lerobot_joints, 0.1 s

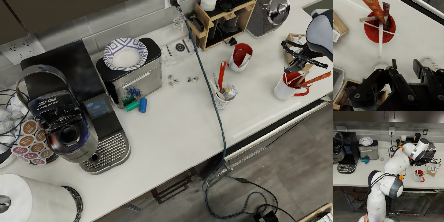R joints -2 13 -29 -98 17 116 -65, 593 -284 224, 16 7 -98, -46 89 -1, 39. Camera 334 342 902, 39 -19 -90, -43 -90 0
{"j1.pos": -2.4, "j2.pos": 13.4, "j3.pos": -28.9, "j4.pos": -98.0, "j5.pos": 17.1, "j6.pos": 116.0, "j7.pos": -65.2, "grip.pos": 44}

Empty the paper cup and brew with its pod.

{"j1.pos": -5.7, "j2.pos": 23.2, "j3.pos": -28.6, "j4.pos": -85.5, "j5.pos": 17.8, "j6.pos": 108.7, "j7.pos": -69.9, "grip.pos": 44}
